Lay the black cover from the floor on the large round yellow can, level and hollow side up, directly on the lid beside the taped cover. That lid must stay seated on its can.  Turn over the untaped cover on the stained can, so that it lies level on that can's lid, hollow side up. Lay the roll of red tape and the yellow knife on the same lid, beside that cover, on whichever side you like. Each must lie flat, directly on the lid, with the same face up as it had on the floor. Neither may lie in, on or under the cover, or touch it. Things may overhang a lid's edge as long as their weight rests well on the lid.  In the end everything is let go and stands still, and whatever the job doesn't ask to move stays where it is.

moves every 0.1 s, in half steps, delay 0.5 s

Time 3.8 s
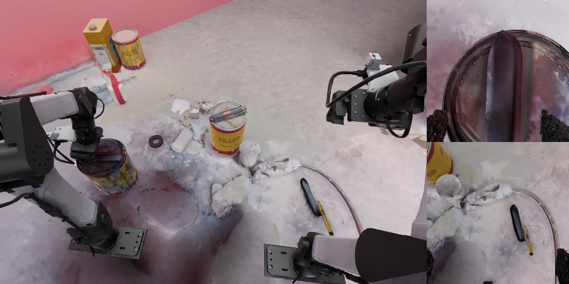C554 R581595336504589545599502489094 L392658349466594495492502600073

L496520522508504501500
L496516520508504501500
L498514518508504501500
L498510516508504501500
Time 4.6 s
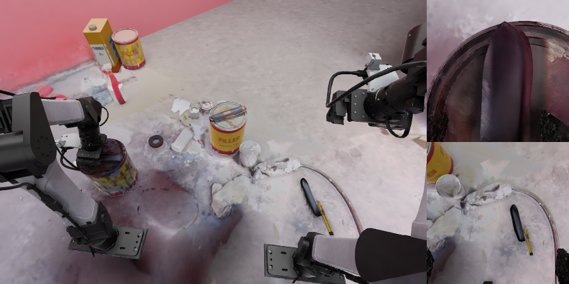C554 R581595336504589545599502489094 L392667349466594494492503600073

L498508516506502501500
L497508512506502501500
L497508512506502501500
L499508512506502501500
L499508512506502501500
L499508512506502501500
L499508512506502501500
L497508512506502501500
L497508512506502501500
L497508512506502501500
L499508512506502501500
L497508512506502501460
L497508512506502501460
R484502502501500508500 L500506504500502500474
R468506505500500516500 L502506500500502498493
R437512510499500532500 L502506500500502498493
R405516513500500546500 L500506500500502498493
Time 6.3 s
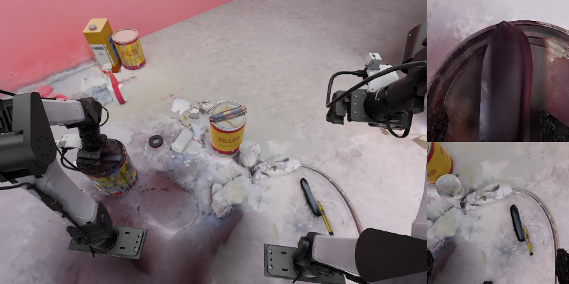C554 R581595336504589545599502489094 L392667350466594496492501600063

R373520518498500562500 L502490500
R352518524499500572500 L502476500
R336510530502500578500 L502458502508504497490
R328504533502500580500 L502438504514504497490
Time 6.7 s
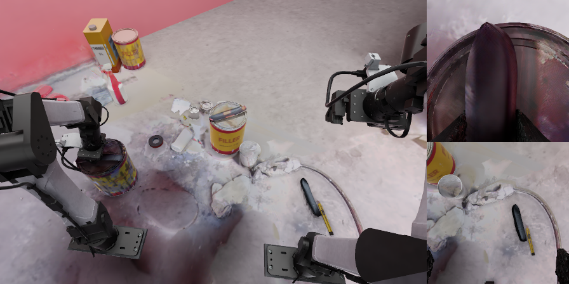C554 R579595336501589546599504489094 L391667351465594497492500600035

R326494533504498582500 L511408509533510491504
R327484535504496582500 L523384512549514487500
R327478537504494580500 L548368515564524478500
R325474537502492580500 L567364526575530471490
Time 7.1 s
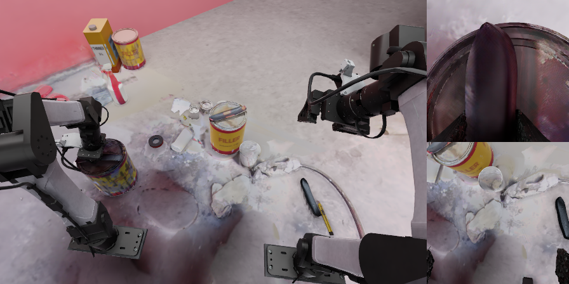C554 R561601338477588541595530490094 L391667351465594497493500600035

R325472537500490578500 L592372533583538462490
R325472537497488577500 L611378541586542457504
R325472539495486575500 L631386549588548453500
R327472537491486573500 L644386554590550451500
